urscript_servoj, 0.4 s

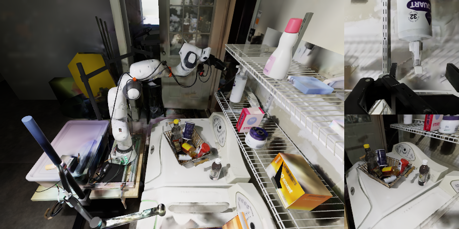R joints 16 6 3 -84 -47 148 52, 747 203 572, 93 -8 -37, 8 100 1, 67. Camera 333 -837 1004, 3 78 -63, 100 -4 0
servoj([0.2866, 0.1076, 0.0451, -1.4619, -0.8231, 2.5890, 0.9010])
rq_move(51)

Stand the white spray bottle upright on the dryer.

servoj([0.3016, 0.1260, 0.0281, -1.4389, -0.8054, 2.5998, 0.8801])
rq_move(52)
